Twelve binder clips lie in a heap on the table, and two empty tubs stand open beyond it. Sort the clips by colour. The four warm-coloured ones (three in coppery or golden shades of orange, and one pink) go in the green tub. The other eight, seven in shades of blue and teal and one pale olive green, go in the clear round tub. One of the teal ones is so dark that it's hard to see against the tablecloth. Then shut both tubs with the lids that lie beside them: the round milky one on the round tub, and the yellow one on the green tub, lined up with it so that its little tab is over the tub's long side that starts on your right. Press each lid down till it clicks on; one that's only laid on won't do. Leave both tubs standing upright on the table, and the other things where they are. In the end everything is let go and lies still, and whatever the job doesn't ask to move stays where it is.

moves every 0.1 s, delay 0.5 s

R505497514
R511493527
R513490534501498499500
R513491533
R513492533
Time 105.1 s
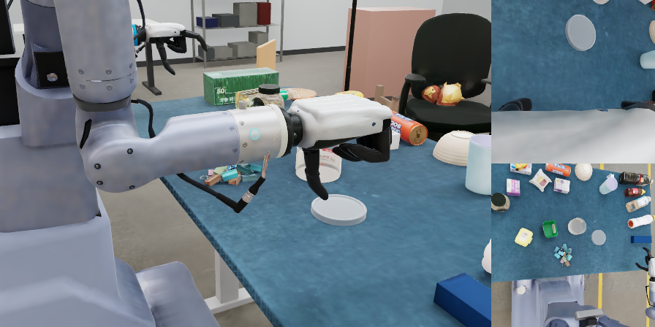C522 R535557388523580556577451540100e471486344 L460556578556582491580448529100e381486563

R511492532501498500500
R507495521
R506496516
R506497516
R505495517501499499500
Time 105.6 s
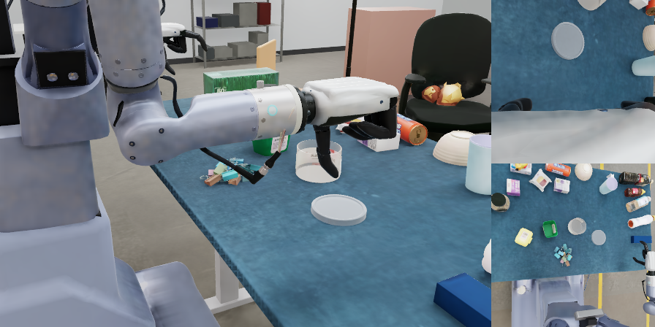C522 R541554401523580555576450541100e475485346 L460556578556582491580448529100e381486563

R504497514
R504498511
R503498510
R502498508
R502498508500499500500
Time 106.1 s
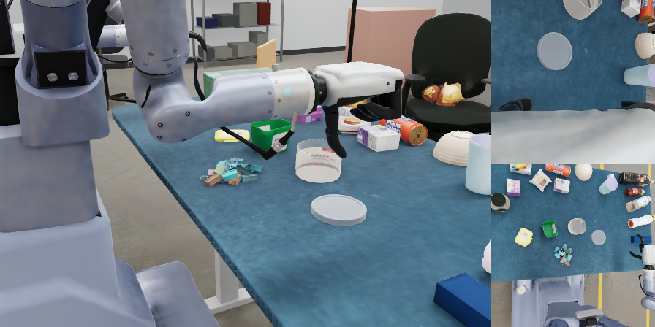C522 R545551411523580555575450542100e480485349 L460556578556582491580448529100e381486563

R502498508
R502498507
R501499505
R500500503
hold
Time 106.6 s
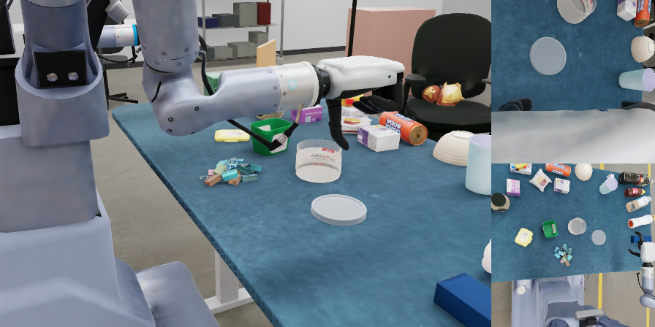C522 R546550415523580556575449542100e482486351 L460556578556582491580448529100e381486563

hold
hold
hold
hold
hold
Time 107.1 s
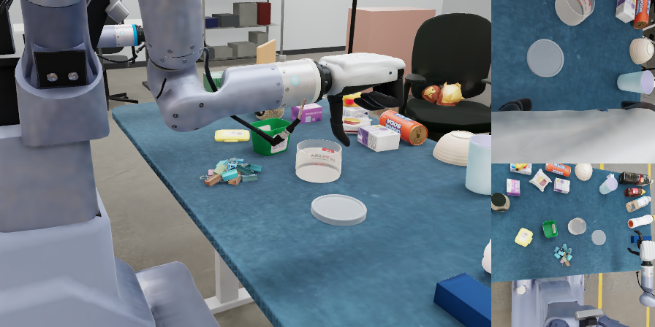C522 R547550417523580556575449543100e483486352 L460556578556582491580448529100e382486564

L506505487500502503460
L512511475499505506460
L515513467498507506484
L508508480499504504500
L509508479498503504500
L512512474499505506500
L515513467498507506500
L509508479499504504500
L509508479499503504500
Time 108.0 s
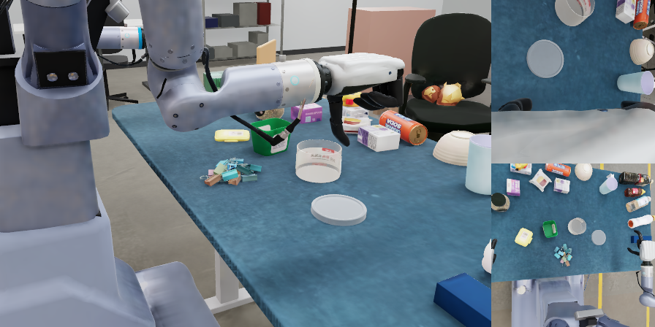C522 R547550417523580556575449543100e483486352 L464559569550586487585454524059e384486564

L512511473499504506500
L515513465497507506500
L510507478498504503500
L509507480499504504500
L512510474499505506500
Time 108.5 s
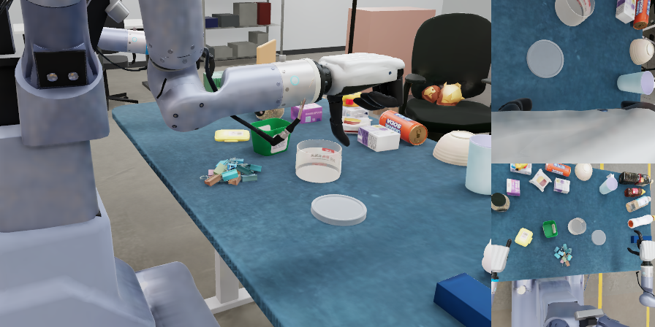C522 R547550417523580556575449543100e483486352 L469564558541590484591462518059e389487565

L516512466498506506500
L510507477498504503500
L510507477498504504500
L512511474499505506500
L516511465498507506500
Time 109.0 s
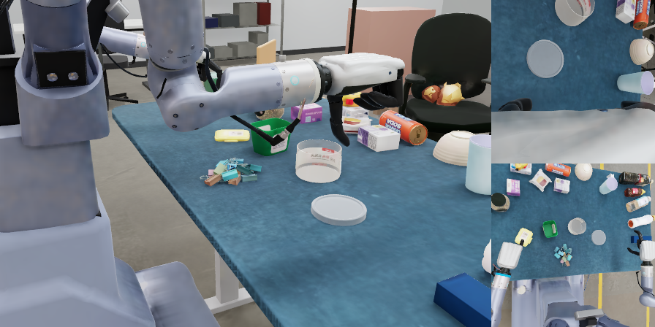C522 R547550417523580556575449543100e483486352 L474570546530593480595471511059e395489566

L510506478499504504500
L510506477499504504500
L512511473499505505500
L515512465498507506500
L510507479499504504500
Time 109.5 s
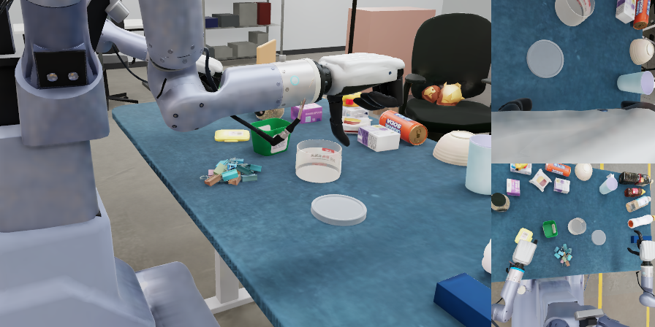C522 R547550417523580556575449543100e483486352 L480575533519595476598481503059e404492566

L511506479499504503500
L512511474499505505500
L514511469499506506500
L510507479500504504500
L509506483499503502500
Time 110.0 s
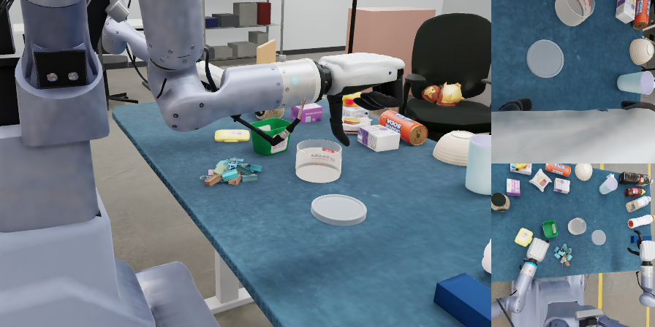C522 R547550417523580556575449543100e483486352 L486580521508596474599490494059e416494563

L507508485
L507507486500502502500
L506506489
L506504491
L503504492500501501500
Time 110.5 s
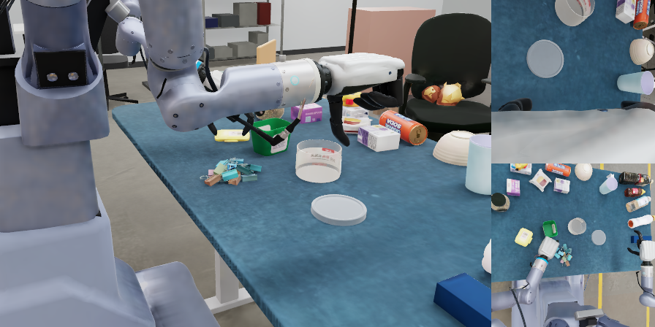C522 R547550417523580556575449543100e483486352 L491585510499596473599498487059e427496559

L503503493
L504503494
L504503494
L504503494500501501500
L502502496
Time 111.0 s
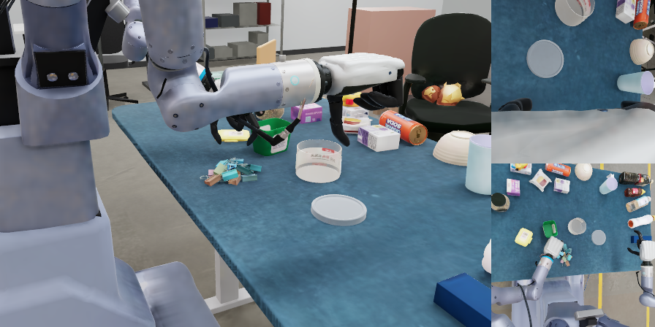C522 R547550417523580556575449543100e483486352 L494588504495596473599500485059e433499556

hold
hold
hold
L501507500
L501512501
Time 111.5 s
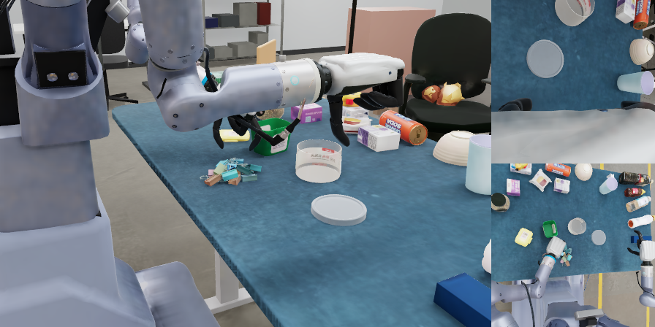C522 R547550417523580556575449543100e483486352 L495590501494596473599502484059e435500554

L499514502
L499512502
L499507501
L499506501
L499507500
L499509500
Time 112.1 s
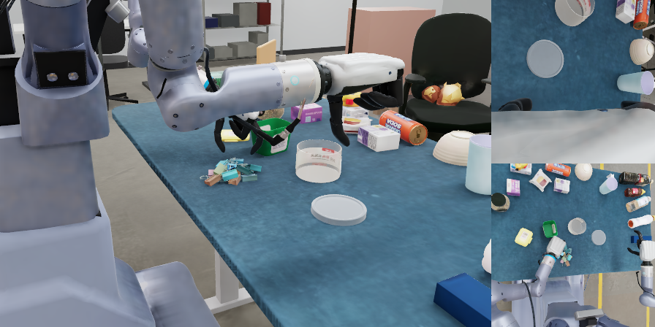C522 R547550417523580556575449543100e483486352 L496593501494596473599502483059e435502553

L499508500
L499507501
L499504501
L499502501
hold
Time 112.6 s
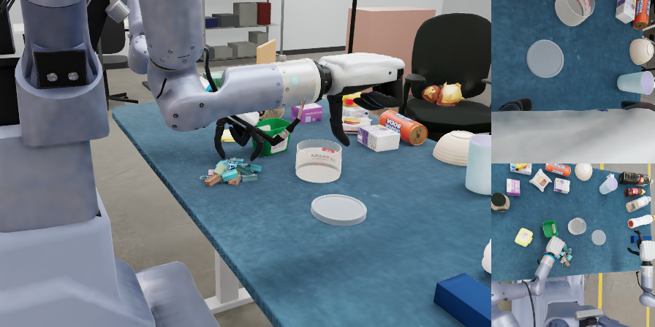C522 R547550417523580556575449543100e483486352 L496596501494596473599502484059e435504552

hold
L499502500499500500491
L499504500499500500491
L499503501500500500481
L499501500500500500481
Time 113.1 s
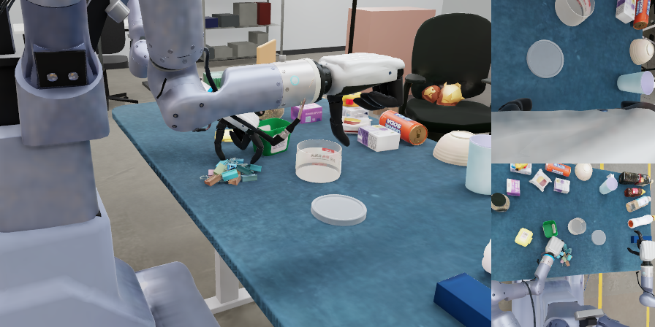C522 R547550417523580556575449543100e483486352 L496598501494596473599502484059e434506551

L499501500500500500481
L500500500500500500482
L500500500500500500483
L500500500500500500491
L500500500500500500491
L508482498500500499491
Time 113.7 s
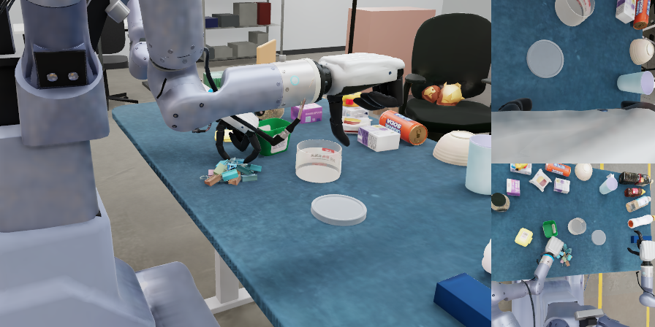C522 R547550417523580556575449543100e483486352 L495599501494596472599502484031e434507551

L516463495
L528463491499501498490
L532475489499502498490
L531482490
L532483491500501497490
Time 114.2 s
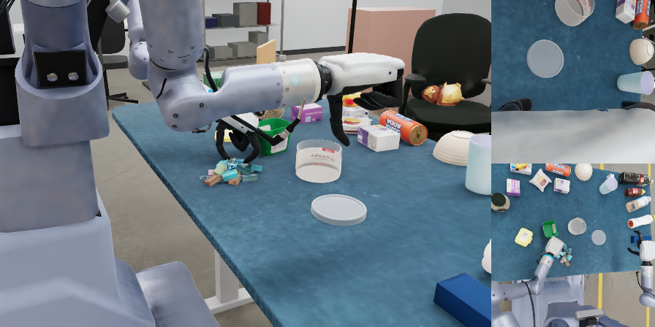C522 R547550417523580556575449543100e483486352 L495598501494596472599502484030e434506551

L534484490500501497490
L532486490
L532486488499501498490
L533485489
L532486490500501498490
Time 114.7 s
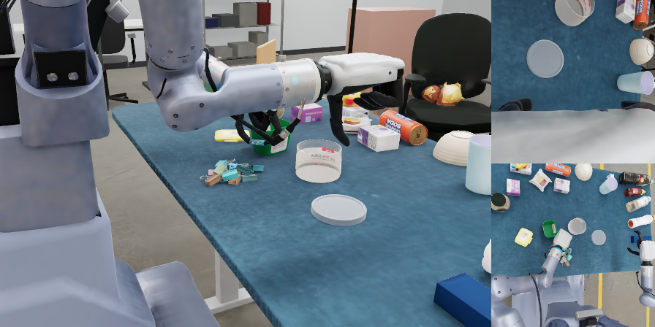C522 R547550417523580556575449543100e483486352 L508585497495596472598500482030e443496549

L534488489
L532493489500501499490
L528494490499501498490
L520496493
L512504496
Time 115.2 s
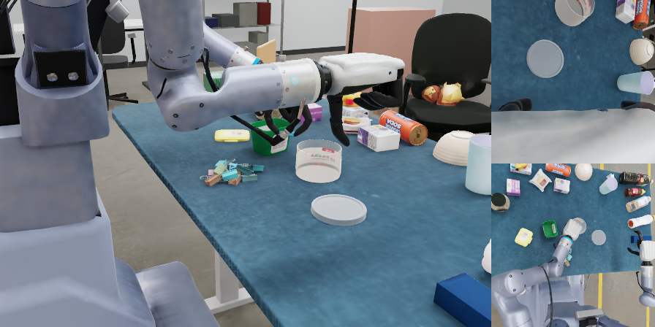C522 R547550417523580556575449543100e483486352 L524579493497596471598497481030e451491542

L506510496
L503511497
L503509499
L503507500
L502507499
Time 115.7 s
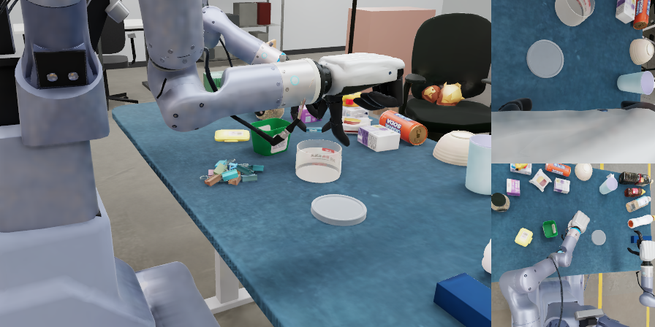C522 R547550417523580556575449543100e483486352 L537576489499596471598495480030e456490535

L503507499
L503507499
L502505499
L501502499
hold
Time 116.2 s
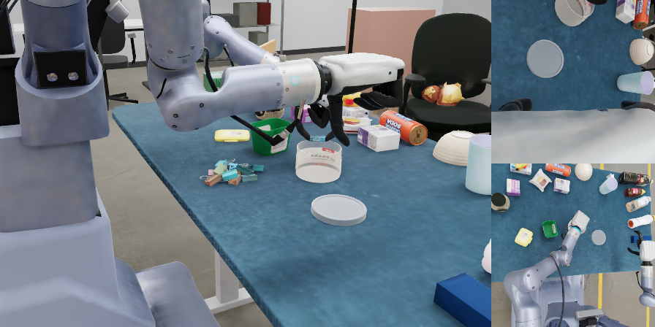C522 R547550417523580556575449543100e483486352 L539581488499596471598495480030e456495533

hold
hold
hold
hold
L500504500500501500531
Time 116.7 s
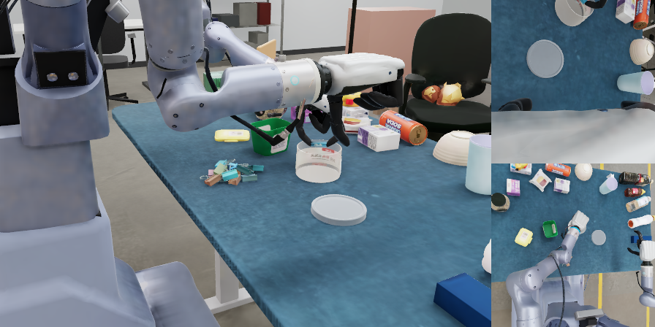C522 R547550417523580556575449543100e483486352 L540584488499596471598495480030e456498532

L500508500500501500531
L500505500500500500517
L500498500500500500505
L496482501497494501500
L491470501495489503500
L481476501494486504500
L473487501493485505500
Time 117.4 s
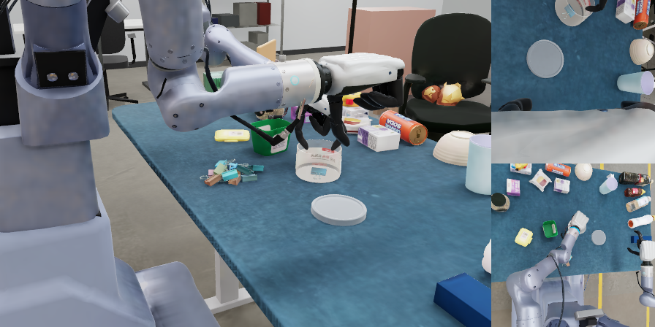C522 R547550417523580556575449543100e483486352 L540585488499596471598495479050e455498532

L468497502492484506500
L469500503492483505500
L469503504492482505500
L468504502492483505500
L468507502492483506500
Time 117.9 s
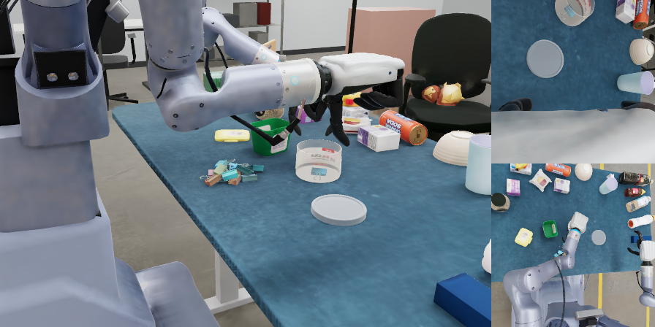C522 R547550417523580556575449543100e483486352 L534577488500593463600499497051e457491534

L469509502492483506500
L473515501492483505500
L475520501492483505500
L482524501492485506500
L490523501494487505500
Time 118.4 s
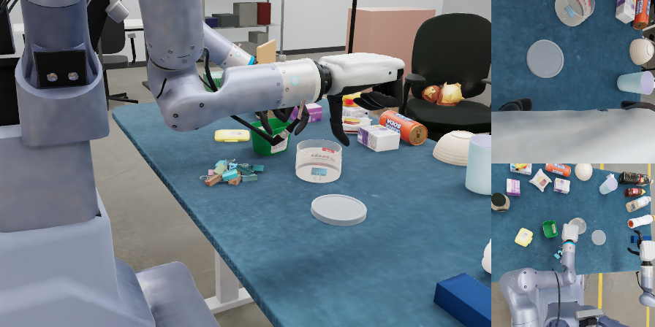C522 R547550417523580556575449543100e483486352 L519578490506586450596510527051e455493536

L495519501495489503500
L497510500497494502500
L499509501
L500510501500499501500
L499511500
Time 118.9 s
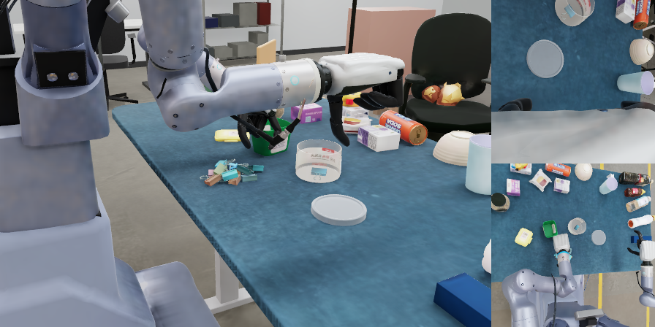C522 R547550417523580556575449543100e483486352 L507587491514579441582524552051e452503535

L499509500500499500500
L499508500499499500500
L499508501
L500508501500499501500
L499506501
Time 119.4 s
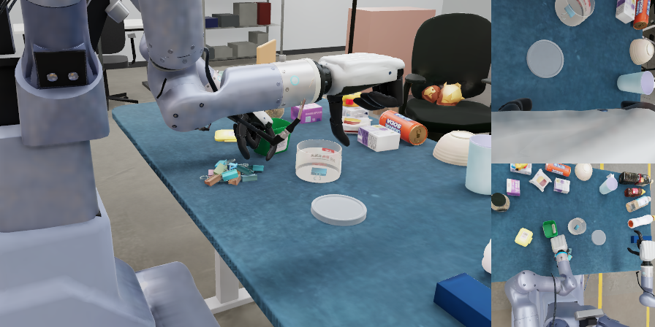C522 R547550417523580556575449543100e483486352 L506593491517577439577528557051e451507533

L499503500
hold
hold
hold
L499504500500500500491
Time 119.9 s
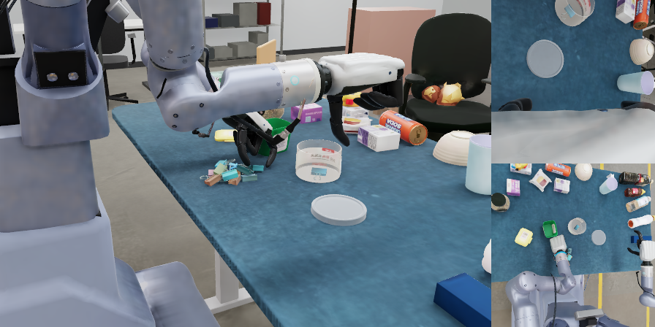C522 R547550417523580556575449543100e483486352 L506597491518577438576529558051e450510532

L499506500500500500491
L498505500500500500481
L497503499500500501481
L499501499500500500481
L500500500500500500483
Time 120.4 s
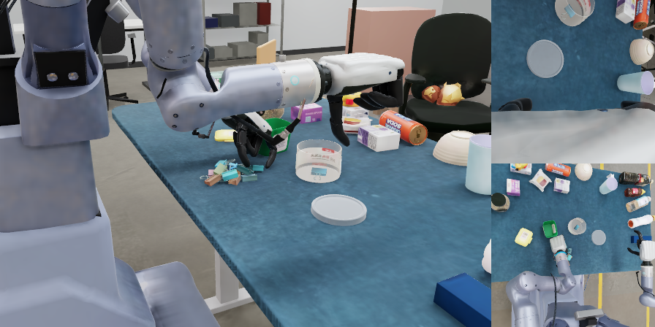C522 R547550417523580556575449543100e483486352 L506597491518577439576529558051e450510532

L500500500500500500491
L500500501500500500491
L500478501503504498491
L501455501506509495490
L515448496507513492490
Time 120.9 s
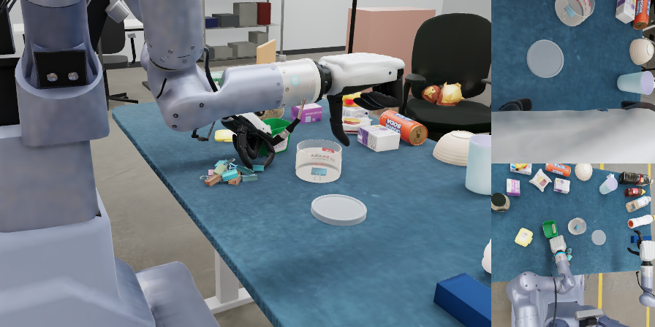C522 R547550417523580556575449543100e483486352 L506598491518577438576529558030e450511532

L525454492508515491490
L532472490507513491490
L535489490506511493490
L534497492506509494490
L535499491506509494490
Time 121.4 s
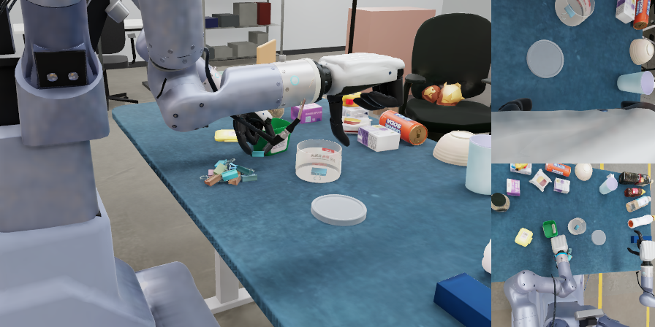C522 R547550417523580556575449543100e483486352 L507588491516580442582523553030e452506533

L533502491506509495490
L529502492505508495490
L521501494504506496490
L515505496502504498490
L512508496501503499490
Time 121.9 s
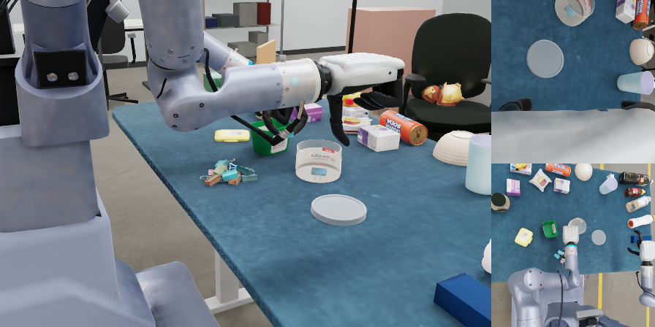C522 R547550417523580556575449543100e483486352 L523578487515585449593505537030e456498531

L510508497501502499490
L508506497501502499490
L507505498501502499490
L506504497
L506504497501501499490
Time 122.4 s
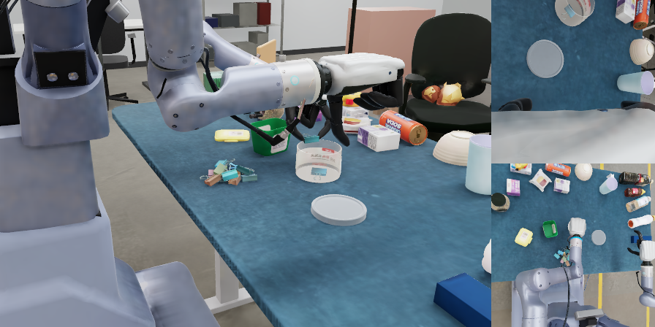C522 R547550417523580556575449543100e483486352 L535580484515587453596497526030e458499526

L506504497501502499490
L505504498
L502502498
hold
hold
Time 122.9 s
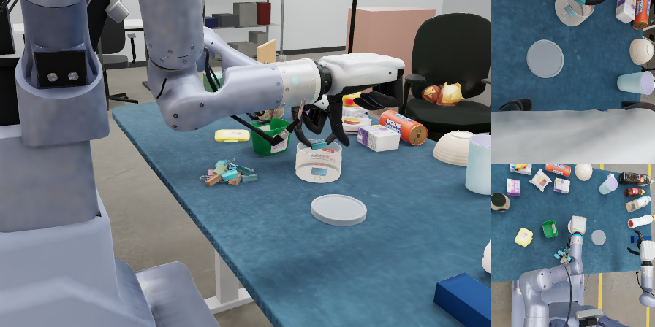C522 R547550417523580556575449543100e483486352 L539583484515587454597496524030e458501523

hold
hold
hold
hold
hold
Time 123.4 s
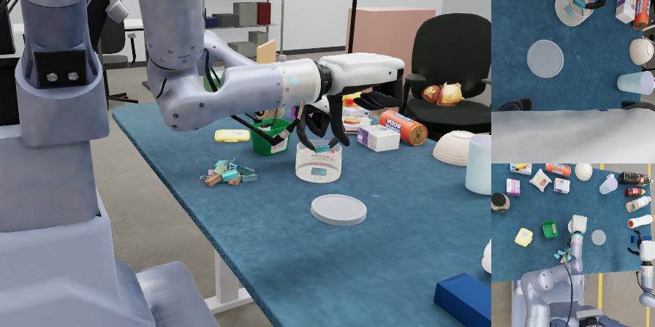C522 R547550417523580556575449543100e483486352 L540584483515588454597495522030e458503522

R492506511499497502460 L500502500500500500531
R484512522497494504460 L500504500500500499531
R486510518498495503484 L501503500500500500517
R486509517498496503500 L500500502500500500505
R483512522497494504500 L501496502
R486509519499495503500 L500497502
R489507514498497502500 L498485506501499501500
R488508516498497503500 L497471509
R486509519498495504500 L499461510
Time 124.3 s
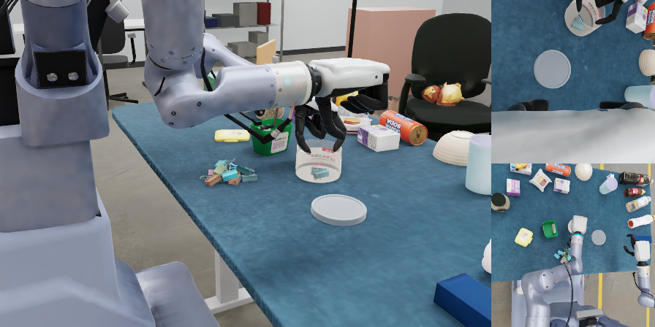C522 R542553424517582554574453549058e485488353 L540585482515588454597495522050e458503521

R490506512499497502500 L499475505
R488508516498496502500 L494486515500499501500
R482512523497494504500 L488490526
R478514528497493505500 L487489536501498501500
R486509518498496503500 L491493523
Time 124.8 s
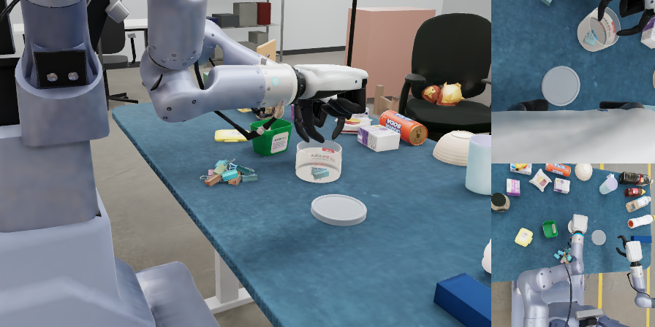C522 R536558432508585551572459556058e487490356 L539577485515588455597495522051e459498525

R486509518498496504500 L491496522501499501500
R483512522497494504500 L487498528501499501500
R478513528497493505500 L485498537502498501500
R485509519498496503500 L489499525
R485509520499495503500 L490498524500499501500
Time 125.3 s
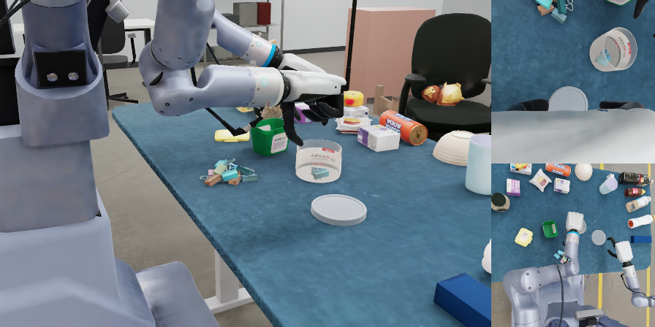C522 R528563442500588547568465564058e490493360 L535569495514589456597496524051e456489535

R483512523497494504500 L487498529500499501500
R480514526496493504500 L485498537502498502500
R486508519498496503500 L489499524e489489512
R486508519498496503500 L490498524
R484511523497495503500 L487498529500499501500
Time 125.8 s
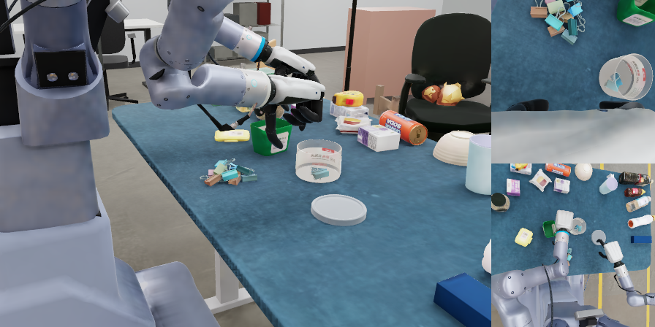C522 R520568452490590543564473572058e494497367 L529568507514590458597497525051e450486544

R480513528497493504500 L484498537501497501500
R486509519498495503500 L489498524
R487508518498496503500 L489499524501499501500
R484511522497495504500 L487498529501499502500
R480513528497493504500 L485498537
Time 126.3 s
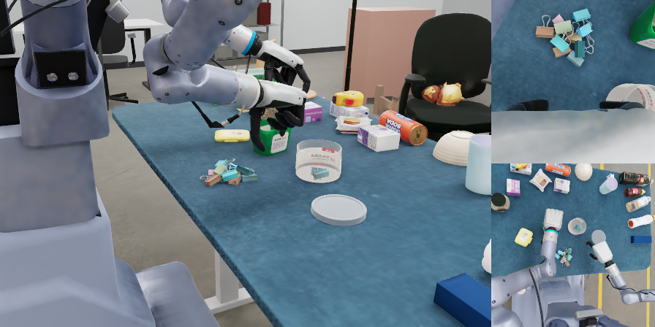C522 R512574463481591536559481579058e498501375 L524567521513590459596498526051e443481552

R487509519498495502500 L489498525
R487509518498496503500 L489499525501499501500
R484512522497495504500 L488497529501499501500
R480512527497493504500 L486497536502498501500
R486508519497495502500 L490497527
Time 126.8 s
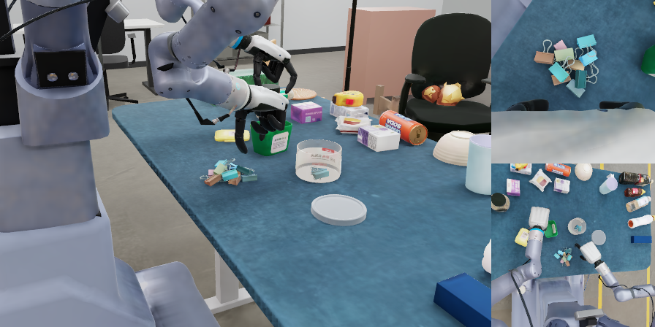C522 R503580474472592529552489585058e501504386 L517566536512591461596499529051e434477558

R490507515498497501500 L492498521
R491508514499498501500 L493498519500499501500
R491508512 L493498520e492494502
R493507510499499501500 L494498516
R495505508 L494500514
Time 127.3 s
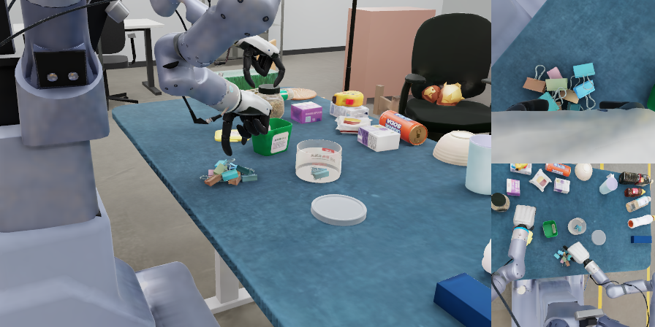C522 R495586485464591521544496590058e502505398 L511565549511592462595501530051e425473562

R496503507500499501500 L496499511501499500500
R496504506 L497498509
R497504505499499500500 L497498508
R496503505 L497499508
R497502506 L497499509501499501500
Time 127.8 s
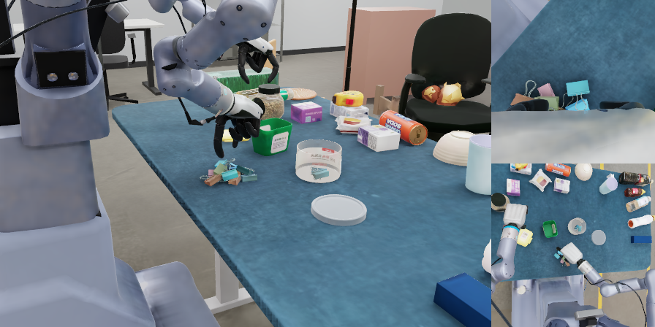C522 R490589491462591518541499591058e501508405 L508565557511592463595502531051e420471564

R498502504500499501500 L498499508
L499499504
L500499502
hold
hold
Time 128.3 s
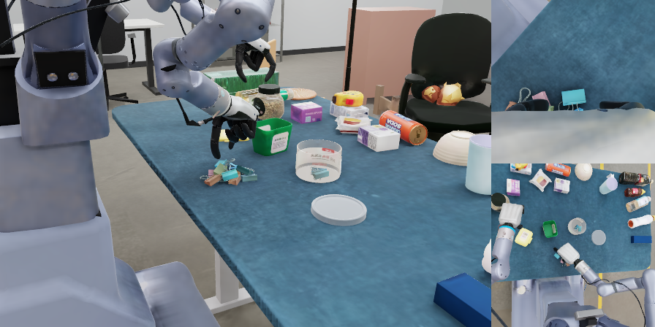C522 R488591493461591517540500592058e500508408 L506564561511592463595501531051e418471564

hold
hold
hold
hold
hold
R499506501
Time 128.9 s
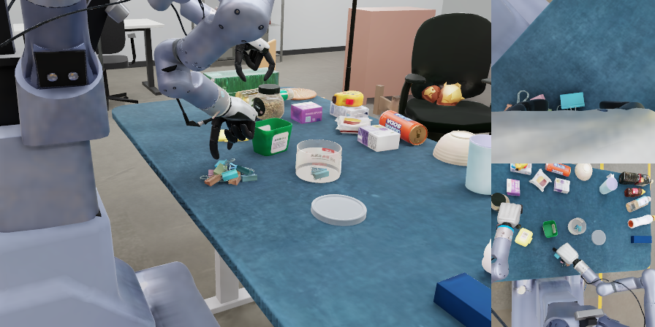C522 R488591494460590516539500592058e500509409 L506564562510593464595502532051e418471564

R498511502
R496514501
R496511501
R497506500
R498506500
R499508499
R498509499
R498508499
